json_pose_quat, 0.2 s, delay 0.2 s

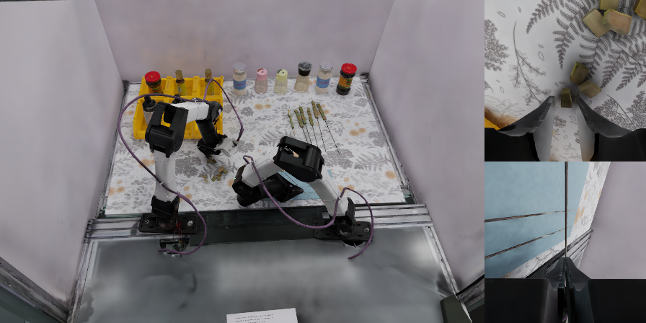R 135 -155 46, 54 -72 -43, 27 -34 90, 1. L 303 182 21, -12 -23 -96, -87 49 -1, 22. Camera -593 17 1155, 61 3 -79, 4 -100 0
{"right": {"position": [0.135, -0.155, 0.046], "rotation": [0.506, 0.802, 0.272, 0.166], "gripper": 0.001}, "left": {"position": [0.303, 0.182, 0.021], "rotation": [0.111, 0.502, -0.854, 0.071], "gripper": 0.022}}

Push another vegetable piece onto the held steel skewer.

{"right": {"position": [0.135, -0.156, 0.046], "gripper": 0.000}, "left": {"position": [0.303, 0.182, 0.018], "rotation": [0.111, 0.507, -0.852, 0.064], "gripper": 0.023}}
